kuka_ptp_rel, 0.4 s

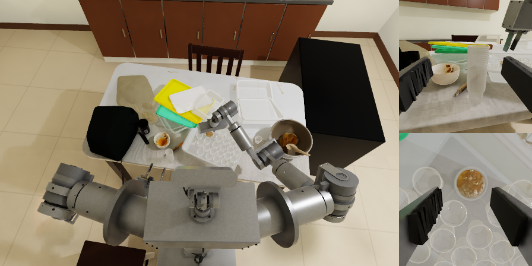R joints 146 -95 -115 -58 6 103 23, 525 -62 104, 26 6 -96, 25 -97 1, 48. L joints 82 61 10 -96 85 96 -108, 268 233 129, 95 -30 6, -31 -95 1, 72. Camera -197 24 1382, 48 -1 -87, 1 -100 2

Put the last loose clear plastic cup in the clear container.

R: PTP_REL {A1 -3.63, A2 14.07, A3 1.41, A4 -13.42, A5 13.37, A6 7.94, A7 -25.37}
L: GRIP(71.1)
